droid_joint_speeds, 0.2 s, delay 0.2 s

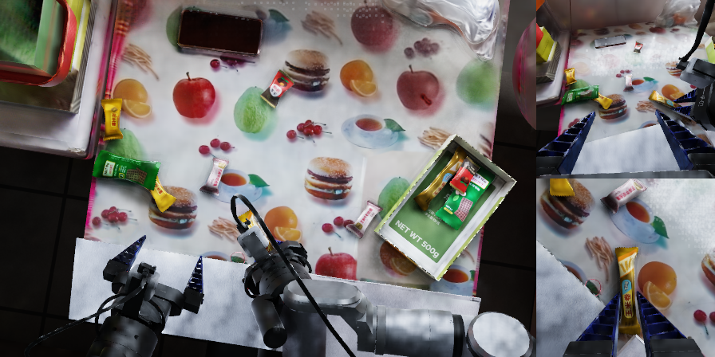R joints -56 -15 84 -94 -26 67 -34, 274 96 18, 31 31 -90, 70 -72 0, 29. L joints 47 30 -3 -140 21 28 89, 253 260 139, 79 -16 -59, -20 -98 0, 103. Camera 363 105 1084, 4 1 -100, 15 -99 0

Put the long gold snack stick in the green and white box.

[0.00, 0.00, 0.00, 0.00, 0.00, 0.00, 0.00, 0.86, 0.00, 0.00, 0.00, 0.00, 0.00, 0.00, 0.00, 0.00]
